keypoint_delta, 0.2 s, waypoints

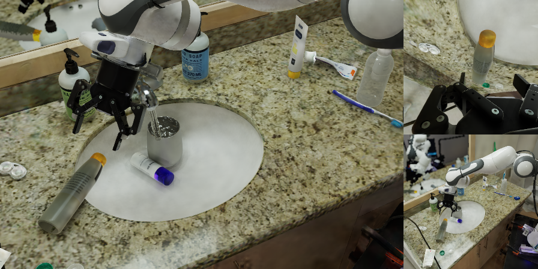R -208 674 657, -36 79 -50, 92 20 -34, 84. Camera 771, 0 71 71, 100 0 0

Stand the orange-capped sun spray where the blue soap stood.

R492515491504500498496498501
